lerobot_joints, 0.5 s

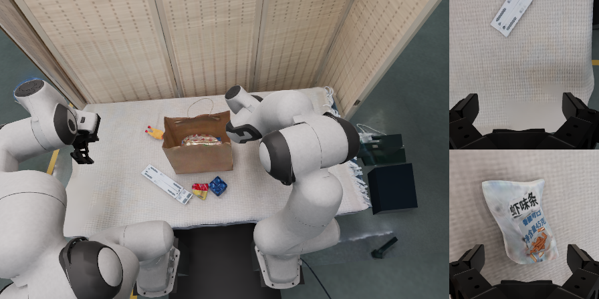R joints 4 10 7 -134 -35 128 2, 476 -238 124, -6 -45 -89, -17 -88 45, 85. L joints 8 -35 17 -144 10 109 65, 327 420 341, 0 0 -100, -100 2 0, 85. Camera -122 -35 1132, 47 -2 -88, -6 -100 -1
{"right_j1.pos": 3.5, "right_j2.pos": 10.1, "right_j3.pos": 7.4, "right_j4.pos": -133.6, "right_j5.pos": -34.8, "right_j6.pos": 128.5, "right_j7.pos": 2.0, "right_grip.pos": 100, "left_j1.pos": 7.8, "left_j2.pos": -35.4, "left_j3.pos": 17.0, "left_j4.pos": -143.8, "left_j5.pos": 10.0, "left_j6.pos": 108.8, "left_j7.pos": 64.7, "left_grip.pos": 100}

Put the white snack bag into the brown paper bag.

{"right_j1.pos": 3.0, "right_j2.pos": 11.9, "right_j3.pos": 6.7, "right_j4.pos": -134.1, "right_j5.pos": -37.3, "right_j6.pos": 130.7, "right_j7.pos": 0.0, "right_grip.pos": 99, "left_j1.pos": 7.8, "left_j2.pos": -35.4, "left_j3.pos": 17.0, "left_j4.pos": -143.8, "left_j5.pos": 10.0, "left_j6.pos": 108.8, "left_j7.pos": 64.7, "left_grip.pos": 100}
